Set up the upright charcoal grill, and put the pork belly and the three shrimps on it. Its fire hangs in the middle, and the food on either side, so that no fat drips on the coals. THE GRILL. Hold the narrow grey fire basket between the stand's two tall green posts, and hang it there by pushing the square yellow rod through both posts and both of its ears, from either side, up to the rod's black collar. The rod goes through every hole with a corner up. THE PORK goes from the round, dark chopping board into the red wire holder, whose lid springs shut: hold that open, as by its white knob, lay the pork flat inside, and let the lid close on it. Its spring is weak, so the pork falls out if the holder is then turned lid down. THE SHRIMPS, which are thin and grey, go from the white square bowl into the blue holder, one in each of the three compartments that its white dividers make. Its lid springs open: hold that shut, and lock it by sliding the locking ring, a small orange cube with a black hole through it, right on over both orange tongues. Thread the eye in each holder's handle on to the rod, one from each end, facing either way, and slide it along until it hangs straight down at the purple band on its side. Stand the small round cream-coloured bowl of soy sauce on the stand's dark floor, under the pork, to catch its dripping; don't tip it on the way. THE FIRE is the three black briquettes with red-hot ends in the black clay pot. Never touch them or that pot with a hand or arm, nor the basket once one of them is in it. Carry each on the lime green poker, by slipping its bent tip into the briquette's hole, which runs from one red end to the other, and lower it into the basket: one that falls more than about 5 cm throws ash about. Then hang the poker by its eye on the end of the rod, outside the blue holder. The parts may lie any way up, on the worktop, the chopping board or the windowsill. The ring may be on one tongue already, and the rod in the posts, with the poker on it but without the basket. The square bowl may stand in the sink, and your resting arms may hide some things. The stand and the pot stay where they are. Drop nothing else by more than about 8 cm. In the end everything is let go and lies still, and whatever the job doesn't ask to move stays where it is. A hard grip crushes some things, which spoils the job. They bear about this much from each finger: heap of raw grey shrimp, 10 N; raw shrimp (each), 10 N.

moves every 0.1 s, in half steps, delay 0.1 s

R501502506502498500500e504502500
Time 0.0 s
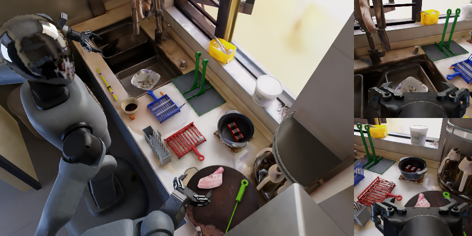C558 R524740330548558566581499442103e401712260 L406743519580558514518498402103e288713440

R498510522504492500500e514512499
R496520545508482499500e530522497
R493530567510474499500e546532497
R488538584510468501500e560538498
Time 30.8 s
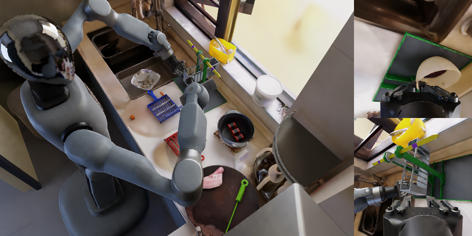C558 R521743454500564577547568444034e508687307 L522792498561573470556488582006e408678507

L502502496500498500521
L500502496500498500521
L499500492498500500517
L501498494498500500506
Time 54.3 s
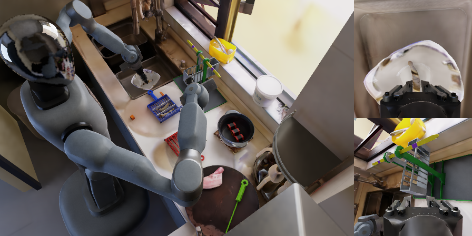C558 R521743454500564577547568444034e508687307 L453834532522597512453500588018e381690516

hold
hold
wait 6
L500484500
L500468500
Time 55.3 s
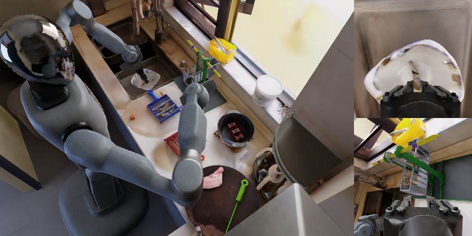C558 R521743454500564577547568444034e508687307 L453834532522597512453500588015e380689516

L505434489
L506414475
L518394444
L522386421500498498500
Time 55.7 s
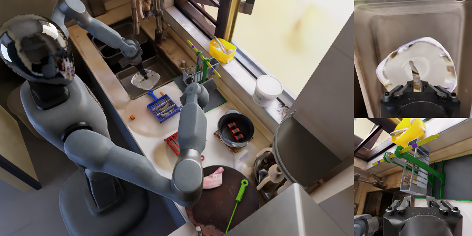C558 R521743454500564577547568444034e508687307 L454820530521597513452499588015e375683516

L530384402
L530390398
L531402390498506498500
L533412386496508496500
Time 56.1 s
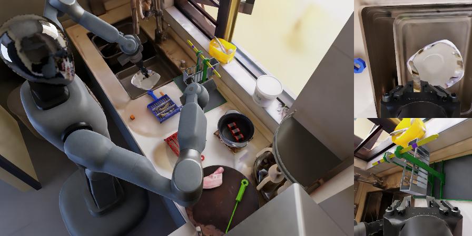C558 R521743454500564577547568444034e508687307 L459799512522597513450499587015e369675515

L536424378493510495500
L536432374493510495500
L540458375496508496500
L544478381498506496500
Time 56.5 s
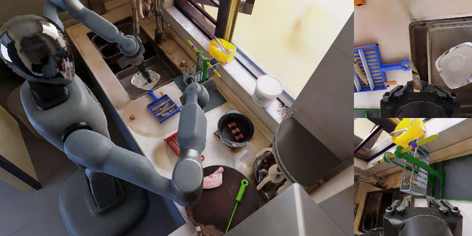C558 R521743454500564577547568444034e508687307 L466784488525597508455504589015e376669513

L548522395502500502500
L553554406507494505500
L542556435507494505500
L528538461504496502500
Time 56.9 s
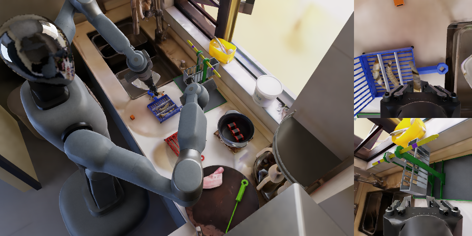C558 R521743454500564577547568444034e508687307 L476789468523597510454502589015e398667509

L515518488
L504506496
hold
hold
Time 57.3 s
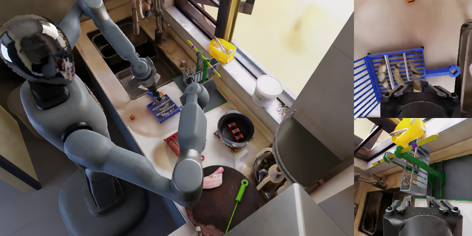C558 R521743454500564577547568444034e508687307 L479792464523597512453500588015e406670507

hold
L500508500
L502518500
L500530500500500502500
L500534500
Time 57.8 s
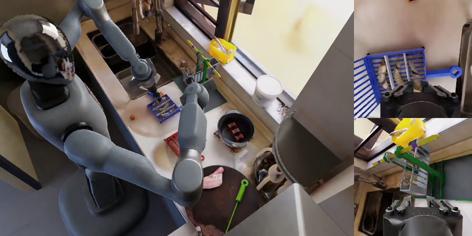C558 R521743454500564577547568444034e508687307 L479795464523597512452500588015e407671506

L500528500
L500520502
L500510502
L500504502
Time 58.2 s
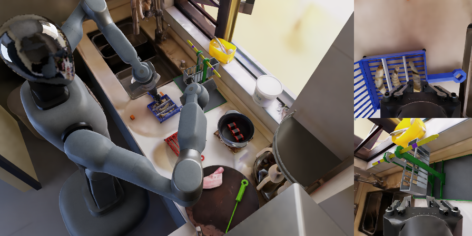C558 R521743454500564577547568444034e508687307 L479799464522597512452500588015e409674506

L500502500500500500509
L500502500500500500509
L500502500500500500507
hold
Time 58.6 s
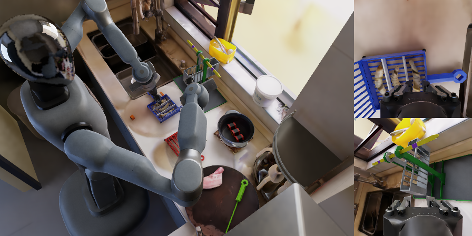C558 R521743454500564577547568444034e508687307 L479799464522597512452500588022e409674506

hold
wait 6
R477514472489498495495 L500482500
R454526446479496490495 L500466500
R444514419475500486474 L474452483493494509500
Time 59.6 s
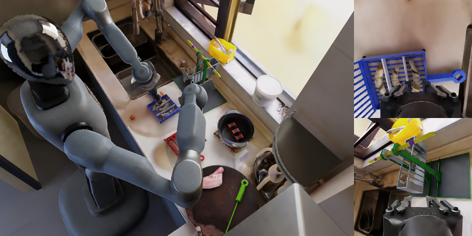C558 R519745451501568573549564440032e508687305 L479798464522597512452500588023e409673506

R448500401474504484476 L448448463486490520500
R459528414477502486476e480508458 L422460446481486528506
R467564433479500488490e490524481 L407476435477484534506
R479594450479500490500 L395494432476482539511
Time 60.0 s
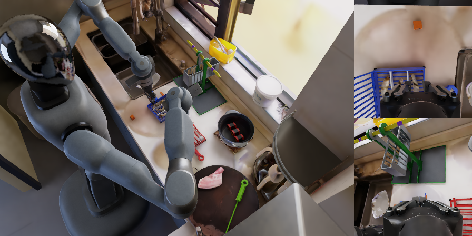C558 R511750433511579560553547429001e504685298 L466790456505600502444501583026e405669507

R486600463481500492500 L397500432474482539508
R488578477487500495500 L412506447475482533505
R490552485492500497500 L434508460476480524500
R495522492e500516502 L466506481487488513500
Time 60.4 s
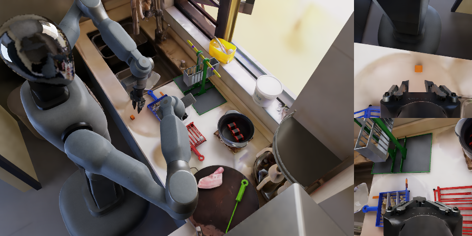C558 R510767426516584551555536424000e505689299 L447790443481597483433500575035e404672508

R494510497e500514500 L488504497496496504500
hold
hold
hold
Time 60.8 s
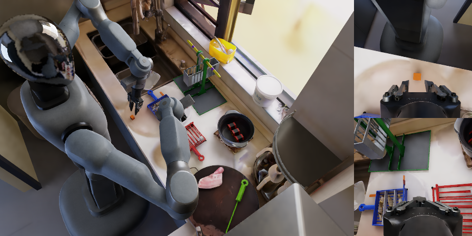C558 R509769426516585550555535424000e505691299 L444791442478595479431500572035e402674509

hold
L496510496498506500500
L491524495498510502500
L489538491500508502500
L489542491500506500500
L491534493
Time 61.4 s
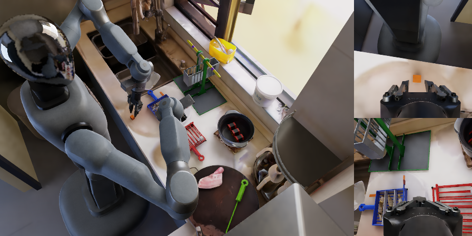C558 R509769426516585550555534424000e505691299 L442796441477595480435500576035e404676509

L493524495
L498512498
L498504500
L502500500500500500464
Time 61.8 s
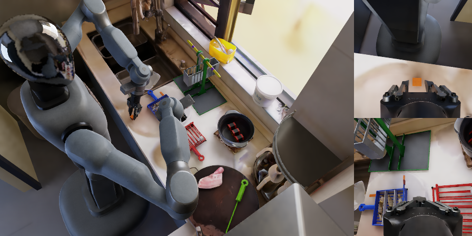C558 R509769426516585550555534424000e505691299 L441800440476595479435500576035e406679508

L502500500500500500464
L500500500500500500475
L500500500500500500481
L500500500500500500481
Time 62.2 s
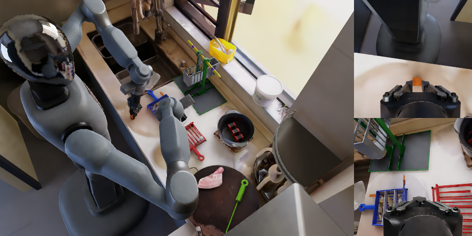C558 R509769426516585550555534424000e505691300 L441800440476595479435500576019e405678508

L500500500500500500481
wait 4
R486500522 L500482500
R470498541 L500462500
R451490567 L505456532502480500490
R444482578 L510460561504460500490
R438486587 L514476595506442499490
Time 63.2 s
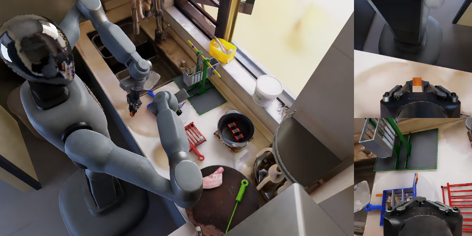C558 R502768435516585550555534423000e509692310 L441794443478595478428500570019e400675510

R440492586e525534606 L517486609506432499490
R440512584e515550605 L523492608506428501490
R438530583 L532490597504428502490
R445550574 L545492584502428500490
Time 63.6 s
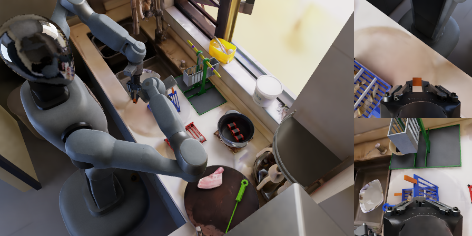C558 R490768452517585550555534424000e514698331 L445791463489596473404497528019e382675514

R452564567 L552494577502426500490
R461580552 L565494566500430500490
R466588544e483564554 L572494561498430498490
R479580526e483558532 L594496557499434494490e510522503
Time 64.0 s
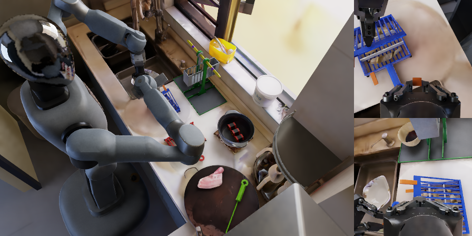C558 R481780465517585551556535424000e513706348 L457789477504596471403497477019e375677515

R485568514 L608496553499438494490
R495554509 L586508534499460494490
R494550505 L555522523500478496490
R496538502 L523534506500490500490
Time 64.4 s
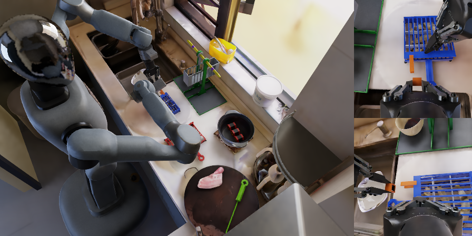C558 R479792468516585550555535424000e510714352 L474790485517595475417500444019e380680515

R498528500 L512536499
R500514500 L504528496
R500512496 L502518498e514494497
R500512496 L502506500e510488497
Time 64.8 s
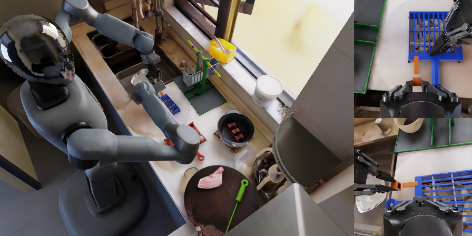C558 R479795469516584551555535424000e510716353 L476797485518595475419500442019e383683515

R500512496
R499512494
R499512494
R497512494
R497512494
R499512494
R499512494
R499512494 L504500498
R497512494 L507500493
R499512494 L505500493
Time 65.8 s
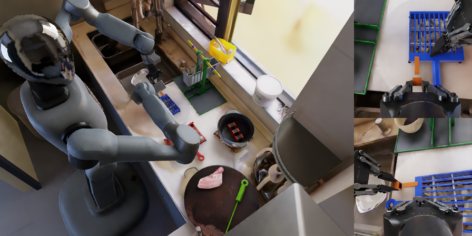C558 R479795469516584551555535424000e510716353 L477797485518595475419500442019e384682515

R499512494 L505500493
R499512494 L505500493
R499512494 L507500491e512486497
R497512494 L505500491e514484497
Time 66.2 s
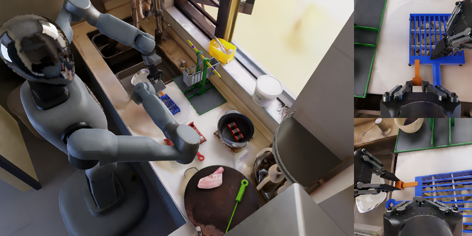C558 R479795469516584551555535424000e510716353 L478797483518595475419500442019e386682514

R497512494 L503500494
R499512494 L503500494
R499512494 L505500491
R499512494 L505500491
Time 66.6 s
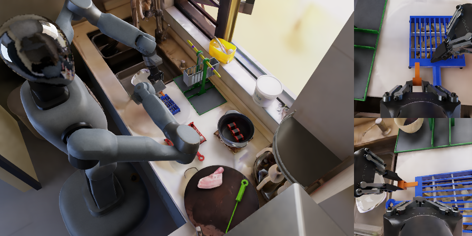C558 R479795469516584551555535424000e510716353 L479797482518595475419500442019e388680514

R499512494 L507500491e514486495
R497512494 L507500489e516484494
R497512494 L505498493
R499512494 L503500494
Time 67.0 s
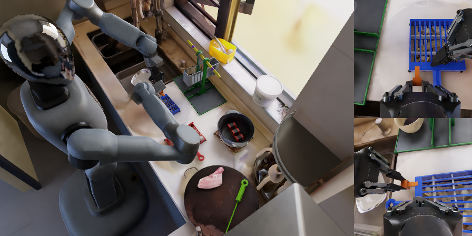C558 R479795469516584551555535424000e510716353 L480797480518595475419500442019e391678513

R499512494 L505500491
R499512494 L505500491
R499512494 L507500489e514486495
R499512494 L507500489e515482492
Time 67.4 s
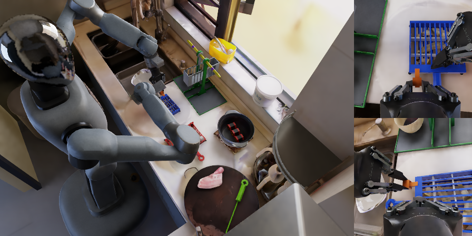C558 R479795469516584551555535424000e510716353 L481797479518595475419500441019e392678513

R497512494 L505498493
R497512494 L503500494
R499512494 L505500493
R499512494 L503500494
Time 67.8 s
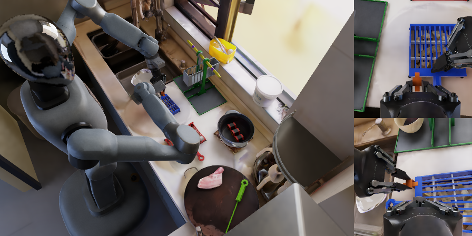C558 R479795469516584551555535424000e510716353 L482797477518595475419500442019e394676512

R499512494 L502500496e508488495
R499512494 Le506488495
R497512494
R497512494
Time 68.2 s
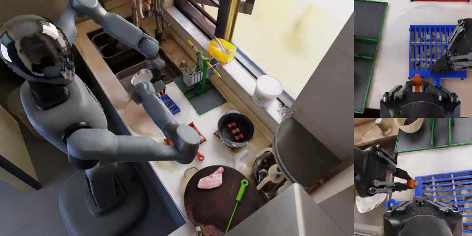C558 R479795469516584551555535424000e510716353 L483797477518595475419500441019e396674511

R499512494
R499512494
R499512494
R499512494
R497498490 L500500500498500500515
R497486488 L500500500498500500515
R494462484498496498500 L498486504500500500513
R495442488500494496500 L493472509500498500505
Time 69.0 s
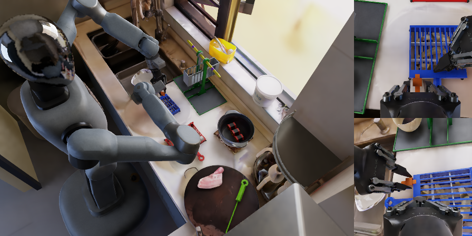C558 R478794467516585550555534424000e510714353 L483797477518595475419500442031e395674511

R490458497496476480500 L499438514498498496500
R484484506492458465500 L504416518495498492500e460456498
R479504506490448457500e498474542 L524394518490498485500e450456499
R481508508487446455500e496478543 L532386517488498479500
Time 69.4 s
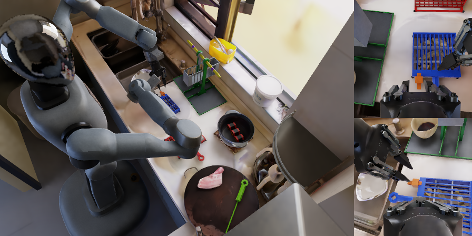C558 R476787467521584551575520437000e511708356 L484783479522594473420502441033e389669512

R479510506487446455514 L538382520486496477500
R479508508487446455510 L538378518486496477500
R479510508487446455517 L540378520486496479500
R481508510487444455510e490472543 L540380520486496479500
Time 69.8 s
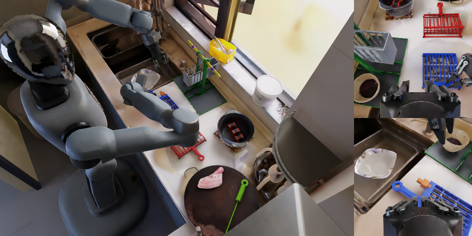C558 R473789468528580553595487470010e510702365 L490760482536586464422507438033e378665512

R481510506487444455516e488470543 L532408519490496483500
R481512506487446455511 L522434516493496487500
R479510506485446455508 L509468505495498494500
R482510506487446455500 L502488504
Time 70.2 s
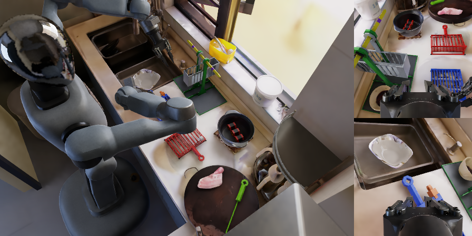C558 R469791470531575558589455510026e507695375 L496743485546579460424511436033e373664512

R486508505490452459500
R488510501488460465500e467440556
R490504503491472475500e471448547
R498502504496482482500
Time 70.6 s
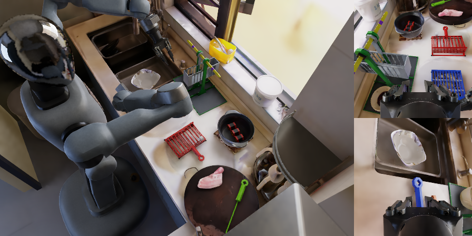C558 R465792472532571563566436539027e503685384 L496743485546579459424511436033e373664512

R500504500497492492500
hold
hold
hold
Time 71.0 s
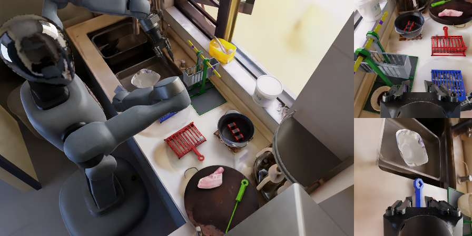C558 R465792472532570563560433544027e500683388 L496743485546579459424511436033e373664512

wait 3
R507508507
R512516517
R515524527
R515530527
R512524521
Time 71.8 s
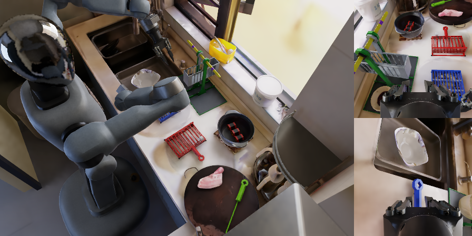C558 R467796476532570563560433544027e500684388 L496743485546579459424511436033e373664512

R508516515
R501508508
R498502502
R496500502502500500472
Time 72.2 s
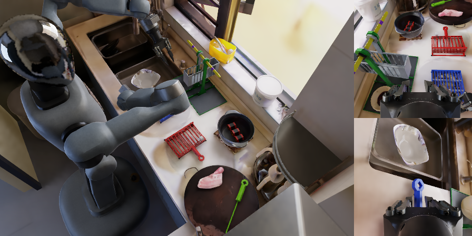C558 R469799478532571563560433544027e500688388 L496743485546579459424511436033e373664512

R496500502502500500472
R498500500500500500481
R498498500500500502482
R498498500500500502482
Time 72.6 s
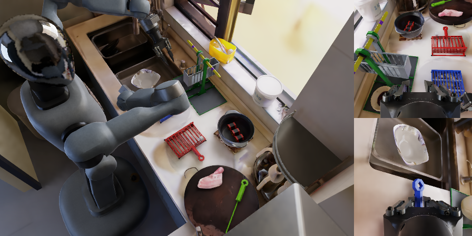C558 R469799478532570563560433544018e500688388 L496743485546579459424511436033e373664512

hold
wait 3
R500480498509500507490
R504462496519500512490
R513430487532502523490
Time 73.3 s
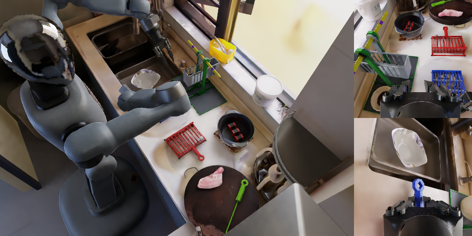C558 R468796478529569567563434541018e502687384 L496743485546579459424511436033e373664512

R518408480541502530490
R529400469543504530490
R527406465543504530490e541518351
R530408461541504528490e531528348
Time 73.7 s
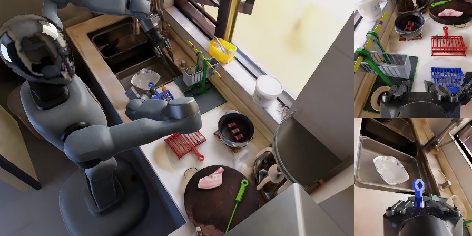C558 R472777475518550585576439520018e511685363 L496743485546579459424511436033e373664512

R532412457539506530490
R542414458537504526490
R556424456533504525490
R584438453526506523490e485506371
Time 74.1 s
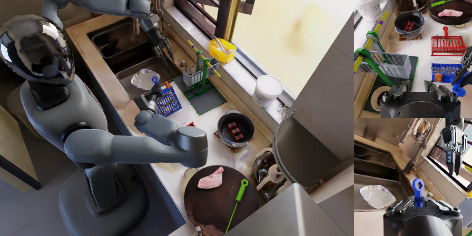C558 R479759467512528595588453503018e514688335 L496743485546579459424511436033e373664512

R600444454524506522490e475508372
R618452456522508520490
R618454458522506518490
R623458460524506516490
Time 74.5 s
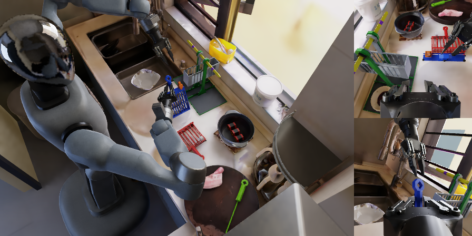C558 R497748458510512599595469494018e510689312 L496743485546579459424511436033e373664512

R627462459524508516490e474524438
R629474461522510516490e477538450
R631480461524510516490
R627486463523508514490
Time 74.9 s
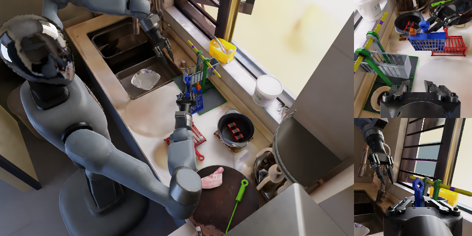C558 R520740450513496599598483487018e506693301 L496743485546579459424511436033e373664512

R627490465521510512490
R610498479519508508490e494560503
R592504493519506506490e495576509
R586514499519506506490
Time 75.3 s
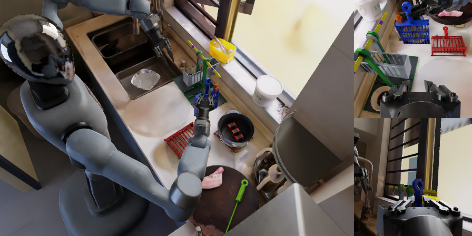C558 R541737445517482597598494481018e505701301 L496743485546579459424511436033e373664512

R579514506519504504490
R572518519518504502490
R569524527516506500490
R537520528510504501490
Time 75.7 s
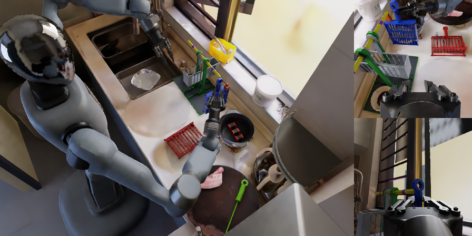C558 R554739449519470593598499480018e504717307 L496743485546579459424511436033e373664512

R512510521
R499502512e488526503
R501498506e488522497
R504500498
